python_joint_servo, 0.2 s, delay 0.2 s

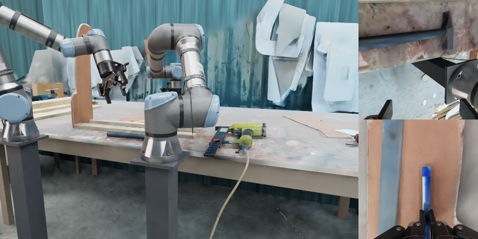R joints -62 -137 -67 -66 90 263, 741 -113 28, -1 0 -100, 82 57 -1, 8. L joints -132 -76 -130 -53 65 -40, 125 -89 190, -16 -42 -89, -5 -90 43, 88. Camera -825 -745 328, 91 35 -20, 36 -93 0
right.servo_j([-1.082, -2.397, -1.170, -1.153, 1.571, 4.590])
right.gripper.move(0.008)
left.servo_j([-2.308, -1.320, -2.275, -0.934, 1.137, -0.698])
left.gripper.move(0.088)

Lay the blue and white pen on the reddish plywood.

right.servo_j([-1.082, -2.397, -1.172, -1.150, 1.571, 4.592])
right.gripper.move(0.028)
